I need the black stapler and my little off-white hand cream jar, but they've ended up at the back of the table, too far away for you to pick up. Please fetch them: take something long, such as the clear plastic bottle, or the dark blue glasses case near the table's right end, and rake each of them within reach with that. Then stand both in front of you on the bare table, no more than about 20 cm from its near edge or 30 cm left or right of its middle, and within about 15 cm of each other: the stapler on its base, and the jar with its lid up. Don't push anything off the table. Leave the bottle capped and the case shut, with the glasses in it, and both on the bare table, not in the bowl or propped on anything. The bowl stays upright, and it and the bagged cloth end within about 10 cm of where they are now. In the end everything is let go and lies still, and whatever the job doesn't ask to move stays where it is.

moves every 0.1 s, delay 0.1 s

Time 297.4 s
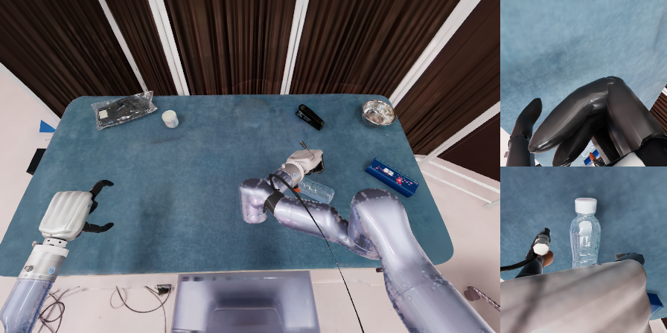C562 R548663326518598491545500589087e552592269 L412646296543580541499455589095e386572223

hold
hold
hold
R501511500
R502522500
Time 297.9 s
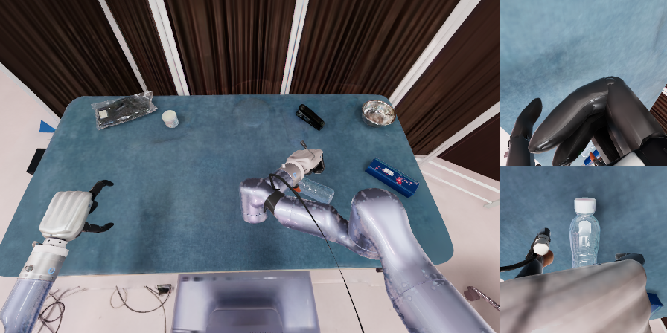C562 R549663327518598491546500589087e552592268 L412646296543580541499455589095e386572223

R500528498
R500527498
R499520499
R498514499e489501498
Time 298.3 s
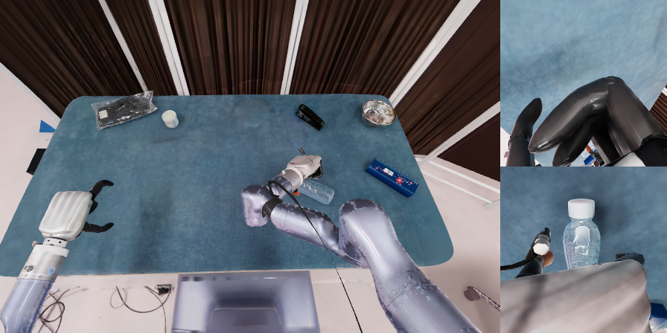C562 R550673327518598491546500589087e549596266 L412646296543580541499455589095e386572223

R498507499500499500460e493497500
R499503499499500499460
R500499501500500500460
R498500499500500500460
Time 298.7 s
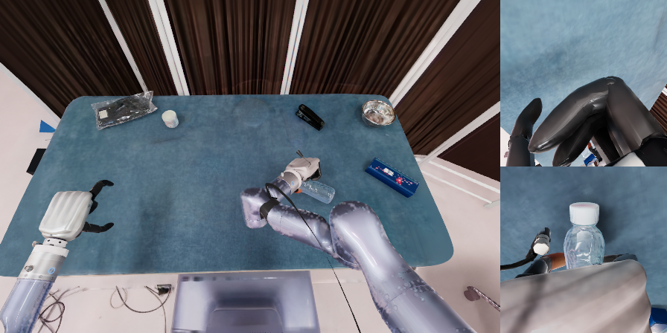C562 R550675327519598491546500589049e546595265 L412646296543580541499455589095e386572223

R500501499500500500460
R500500499500500500460
R498487499
R499472501501500502490
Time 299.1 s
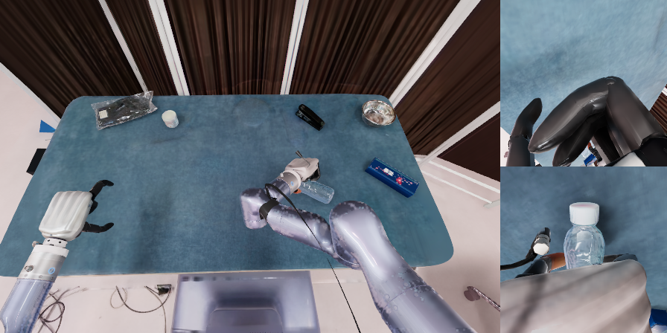C562 R549674326518598490545500589049e548595266 L412646296543580541499455589095e386572223

R496470507504499509490
R491477508505499515490
R490482509506498517490
R489483510507498517490
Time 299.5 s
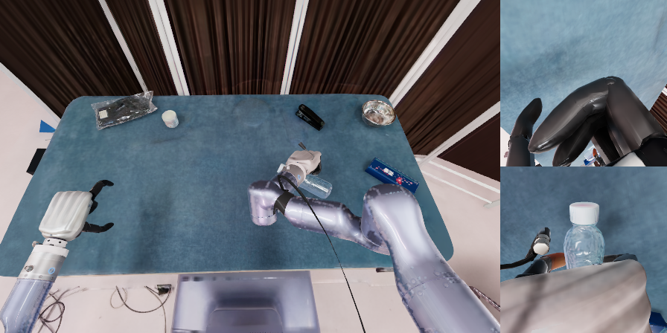C562 R545665328503600495543503590049e559589270 L412646296543580541499455589095e386572223

R488484511507498517490
R487484511507497518490
R487485510507497518490
R488486510506498517490
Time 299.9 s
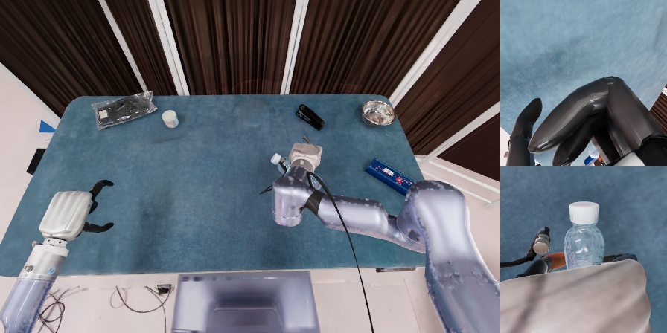C562 R539658332477597504539505592049e572587270 L412646296543580541499455589095e386572223

R486488511506497517490
R486489511507497518490
R487490510507497518490
R487491510507497518490e522503487
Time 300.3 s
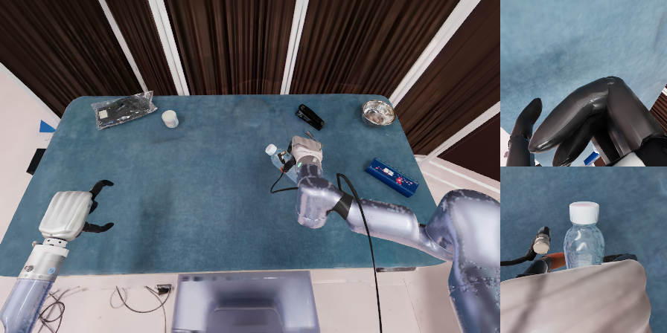C562 R533654336453588511534507594049e582588266 L412646296543580541499455589095e386572223

R486493510507497517490e519505486
R486495509507496517490
R485496509507496517490
R486498509506497517490
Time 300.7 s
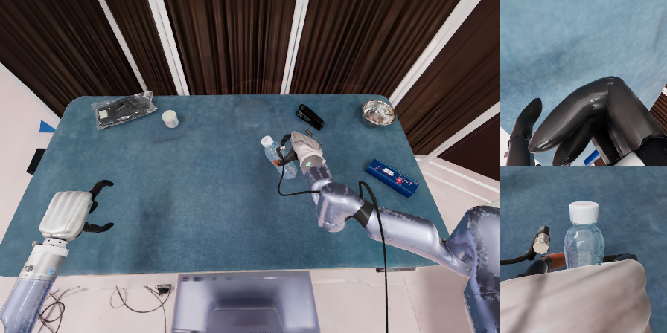C562 R527651340432571516528506596049e590591260 L412646296543580541499455589095e386572223

R484499508506497518490
R485500508507497518490
R484501508507496517490
R484501508507496517490
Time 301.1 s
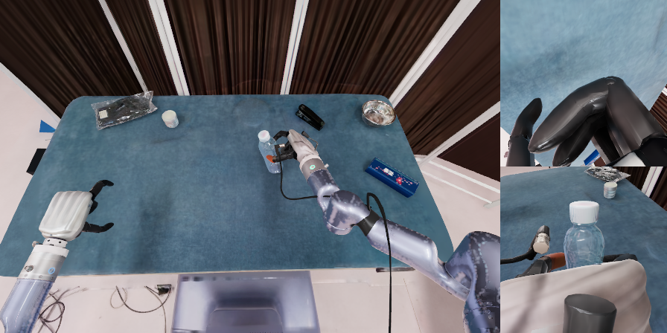C562 R521650344415549519524504597049e591600252 L412646296543580541499455589095e386572223

R484501507507496517490
R485502506506496515490
R489503503504497509490e482516490
R494507501502498503490e490505499
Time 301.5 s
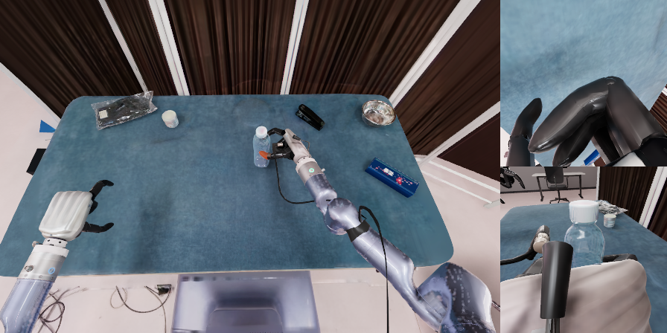C562 R515650347405525519520502598048e584611243 L412646296543580541499455589095e386572223

R497508501502498499490
R497508500
R496508500501499500490
R497507501501500501490e500494510
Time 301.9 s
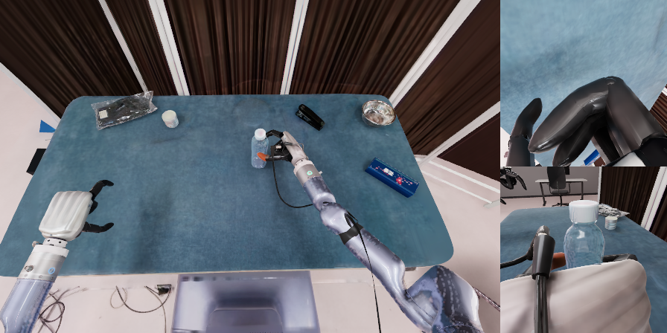C562 R514653347404522518519501598048e581613243 L412646296543580541499455589095e386572223

R497508500502499500490e503491514
R499505501
R500503501501499498490
hold
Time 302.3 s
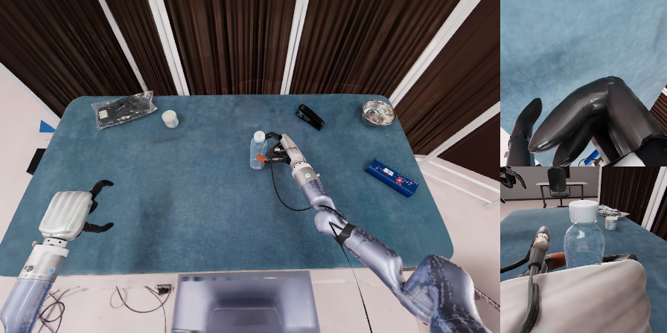C562 R513656347404520518518501598048e580611246 L412646296543580541499455589095e386572223

hold
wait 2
R501502500
R501506500
R500506500
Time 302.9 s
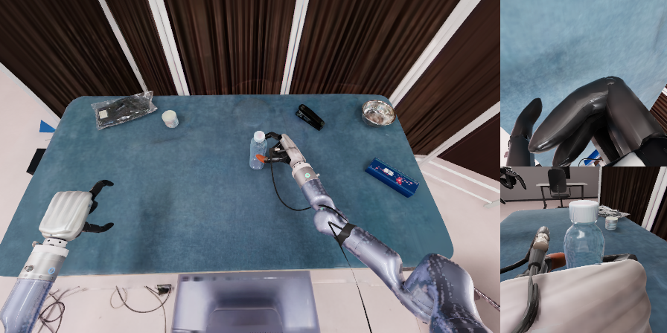C562 R513656348404520518518501598048e580611247 L412646296543580541499455589095e386572223

R499506500
R499506499e498495509
R498507499e499494509
R499503500
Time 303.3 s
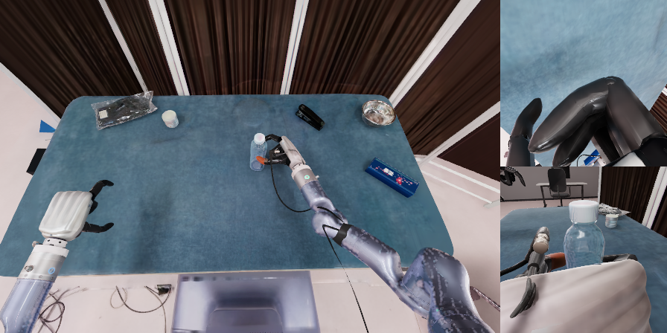C562 R513659348404520518518501598048e579610249 L412646296543580541499455589095e386572223

R500500500500500500490
hold
hold
hold
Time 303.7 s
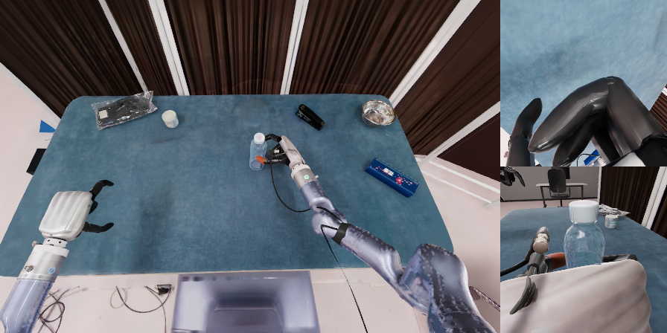C562 R513659348404519518518501598048e579609250 L412646296543580541499455589095e386572223

R500500500500500500540
R500500500500500500540
R500500500500500500534
R500500500500500500511
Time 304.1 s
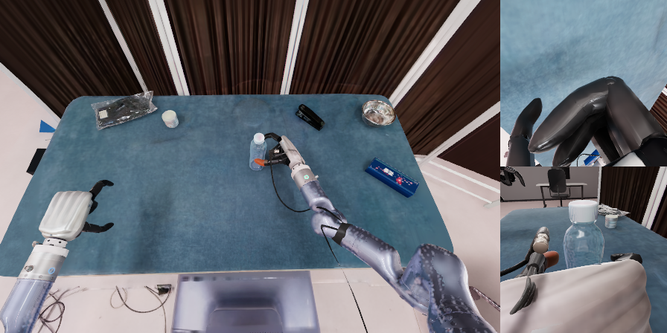C562 R513659348404519518518501598076e579609250 L412646296543580541499455589095e386572223

R500500500500500500505
hold
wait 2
R512494497
R525488495
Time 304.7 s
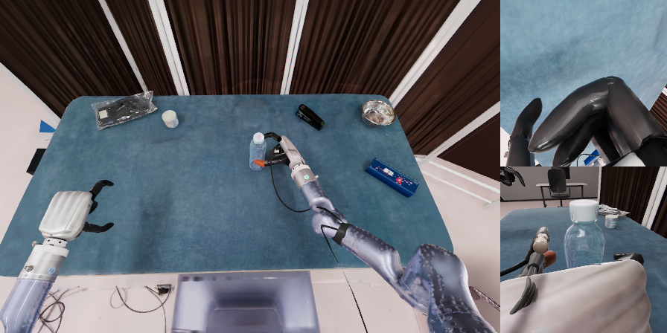C562 R513658347403519517518501598081e581609249 L412646296543580541499455589095e386572223

R531482496499500496500
R526478496498500492500
R510470498496500491500
R500470501495500488500e526444537
